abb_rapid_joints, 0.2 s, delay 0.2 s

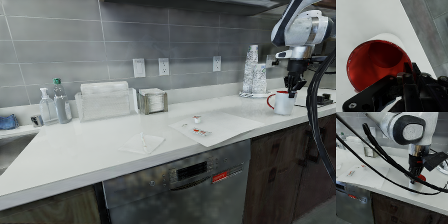R joints -30 25 -11 -98 10 126 -109, 528 -429 104, 6 -3 -100, -89 45 -6, 6. Camera 9 390 270, 90 -32 -28, -35 -94 -4
MoveAbsJ [-29.8,25.0,-11.3,-97.6,10.3,126.0,-109.2], vmax, fine, tool0;
g_MoveTo 5.9;

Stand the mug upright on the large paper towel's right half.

MoveAbsJ [-29.7,23.4,-11.6,-96.1,9.6,123.0,-108.8], vmax, fine, tool0;
g_MoveTo 0.0;
